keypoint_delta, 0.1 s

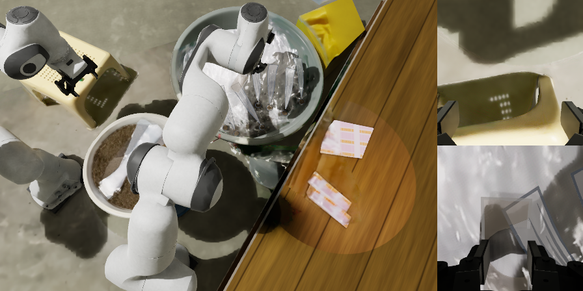R 111 857 597, 6 98 16, 84 3 -54, 31. L -484 830 507, -1 100 1, -60 0 -80, 85. Camera 1136, 0 95 32, 100 0 0

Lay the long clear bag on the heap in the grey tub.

R498499498521501485479499512
